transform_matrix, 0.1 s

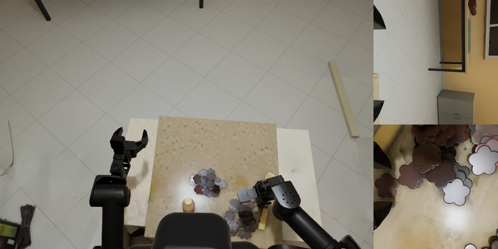R 312 -312 19, 0 0 -100, 97 22 0, 48. L 585 231 241, 96 -15 -25, -15 -99 1, 94. Camera 35 -4 1244, 49 1 -87, -3 -100 -2
right matrix: -0.224 0.975 -0.001 0.312 0.975 0.224 -0.001 -0.312 -0.001 -0.002 -1.000 0.019; gripper: 0.048
left matrix: 0.253 -0.149 0.956 0.585 -0.028 -0.989 -0.147 0.231 0.967 0.010 -0.254 0.241; gripper: 0.094

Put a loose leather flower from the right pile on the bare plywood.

right matrix: -0.224 0.975 -0.002 0.312 0.975 0.224 0.000 -0.312 0.000 -0.002 -1.000 0.014; gripper: 0.047
